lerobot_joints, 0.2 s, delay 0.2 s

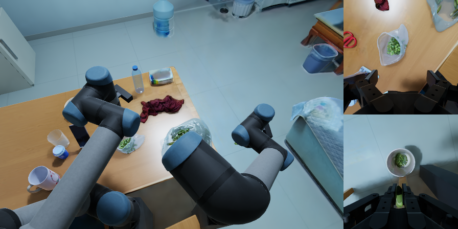R joints -232 -106 141 -125 -90 41, 291 -385 104, 0 0 -100, -100 5 0, 11. L joints -205 -116 116 -89 -89 18, 328 226 299, -2 2 -100, -68 -73 0, 85. Camera -116 11 1027, 55 -3 -84, -6 -100 0
{"right_j1.pos": -231.6, "right_j2.pos": -106.3, "right_j3.pos": 141.4, "right_j4.pos": -125.0, "right_j5.pos": -89.8, "right_j6.pos": 41.0, "right_grip.pos": 13, "left_j1.pos": -205.1, "left_j2.pos": -116.0, "left_j3.pos": 116.3, "left_j4.pos": -88.6, "left_j5.pos": -89.4, "left_j6.pos": 17.5, "left_grip.pos": 100}

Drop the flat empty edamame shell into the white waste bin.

{"right_j1.pos": -230.6, "right_j2.pos": -107.4, "right_j3.pos": 141.7, "right_j4.pos": -124.4, "right_j5.pos": -89.9, "right_j6.pos": 42.5, "right_grip.pos": 28, "left_j1.pos": -205.1, "left_j2.pos": -116.0, "left_j3.pos": 116.3, "left_j4.pos": -88.6, "left_j5.pos": -89.4, "left_j6.pos": 17.5, "left_grip.pos": 100}
